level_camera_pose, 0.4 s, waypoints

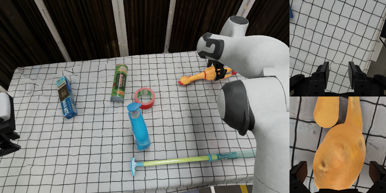R 359 802 611, 0 100 0, 25 0 -97, 85. L -380 539 161, 0 100 1, 39 0 -92, 28. Camera 851, 0 87 50, 100 0 0
R590701403500600500525500403085 L405635290500600501539500408028

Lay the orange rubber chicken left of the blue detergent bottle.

R590701403500600500525500403081 L405635290500600500539500408028
